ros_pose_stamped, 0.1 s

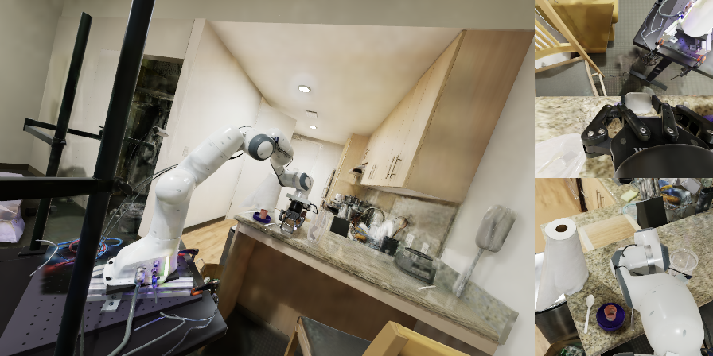R 549 -124 33, -45 -24 -86, -46 89 0, 58. Camera -208 -668 344, 68 73 -8, 71 -63 30
pose: {position: {x: 0.5488, y: -0.1245, z: 0.0334}, orientation: {x: 0.229, y: -0.936, z: 0.064, w: 0.258}}
gripper: {position: 0.0578}

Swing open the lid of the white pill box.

pose: {position: {x: 0.5167, y: -0.1407, z: 0.0361}, orientation: {x: 0.231, y: -0.943, z: 0.056, w: 0.233}}
gripper: {position: 0.0428}
